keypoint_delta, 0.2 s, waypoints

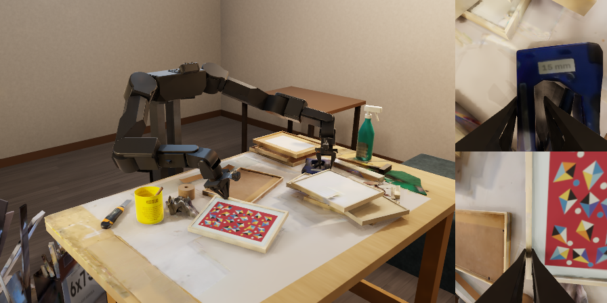R -8 739 1528, 39 92 11, -44 29 -85, 9. L 455 781 1910, -9 89 -45, -96 4 27, 43. Camera 806, 0 34 94, 100 0 0

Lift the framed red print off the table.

R500500500496503493504498508 L499480489542494477459496500
